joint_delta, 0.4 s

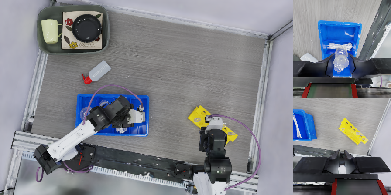R joints 9 58 82 -82 0 1, 178 -273 271, 52 9 -85, 16 -99 0, 16. L joints -42 81 74 -59 15 32, 206 83 176, 11 -46 -88, -97 -22 -1, 45. Camera 147 -22 1526, 12 1 -99, 18 -98 1

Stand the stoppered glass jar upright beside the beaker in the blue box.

R500500500500500500501 L600383407433581676455
